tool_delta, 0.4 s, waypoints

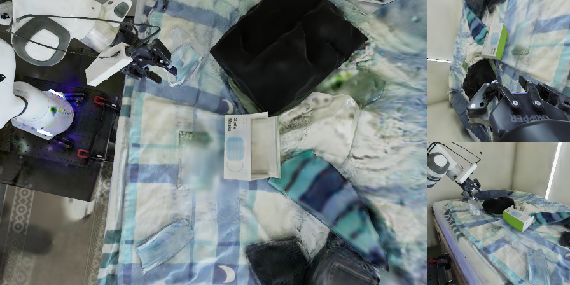R -125 704 281, 62 75 -25, -79 60 -16, 54. Camera 969, 0 99 15, 100 0 0

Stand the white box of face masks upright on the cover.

R536472548476491502533
